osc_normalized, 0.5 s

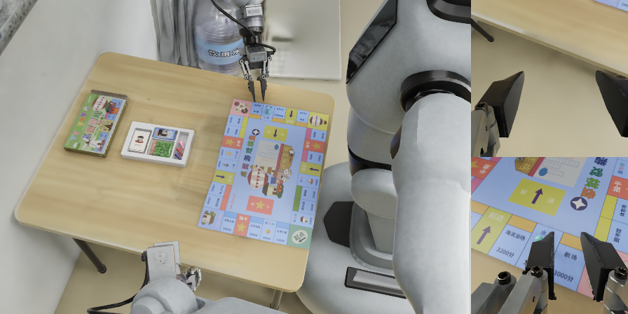R 315 -184 55, -28 74 -61, 93 36 0, 23. L 391 370 143, 17 -47 -87, -94 -34 0, 61. Camera 198 638 1101, 11 -50 -86, -98 -21 -1

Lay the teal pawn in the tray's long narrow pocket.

[-0.077, -0.081, -0.049, 0.126, 0.044, -0.055, 0.52, 0.000, 0.000, 0.000, 0.000, 0.000, 0.000, -0.24]
